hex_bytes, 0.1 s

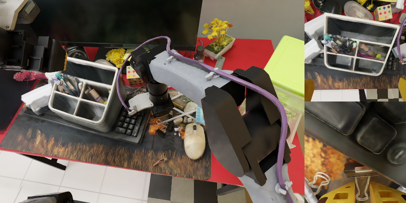R -19 546 296, 0 100 0, -32 0 95, 12. L -261 256 266, 8 89 44, 99 -1 -16, 93. Camera 558, -7 85 52, 100 8 0

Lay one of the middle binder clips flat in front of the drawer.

8007F67C3800800800EB5800800800800800800000
